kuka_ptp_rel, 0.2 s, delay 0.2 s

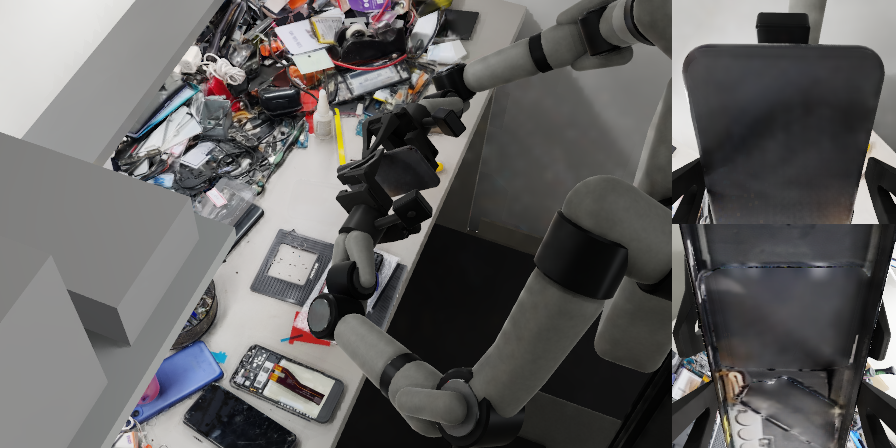R joints -24 43 -45 -72 -5 -73 -22, 402 -68 170, 7 100 0, 67 -5 74, 78. L joints -19 34 -44 -86 -6 -58 -33, 377 -52 190, -7 -100 0, -68 5 -73, 89. Camera 124 777 1217, 23 -55 -80, -92 -39 0

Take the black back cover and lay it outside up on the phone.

R: PTP_REL {A1 -0.16, A2 -0.20, A3 -0.22, A4 0.51, A5 0.32, A6 -0.37, A7 -0.55}
R: GRIP(71.0)
L: PTP_REL {A1 -0.04, A2 -0.38, A3 0.05, A4 0.68, A5 0.23, A6 -0.53, A7 -0.39}
L: GRIP(70.8)
